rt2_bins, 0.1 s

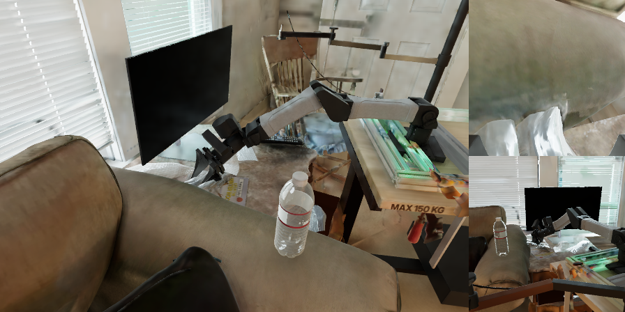R 647 284 67, 54 72 -44, 84 -45 31, 39. Camera 305 924 638, 27 -79 -55, -95 -32 0

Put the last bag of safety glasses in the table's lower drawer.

0 129 128 134 129 126 128 255
